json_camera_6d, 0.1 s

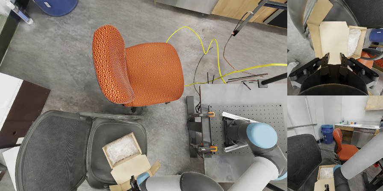R -63 565 1169, -18 -32 93, -36 -86 -36, 38. Camera 1868, 0 -15 -99
{"arm": {"position": [-0.063, 0.565, 1.169], "rotation": [-0.918, 0.396, -0.037, -0.357, -0.861, -0.362], "gripper": 0.038}}

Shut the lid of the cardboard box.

{"arm": {"position": [-0.018, 0.630, 1.215], "rotation": [-0.911, 0.407, -0.071, -0.294, -0.760, -0.580], "gripper": 0.038}}
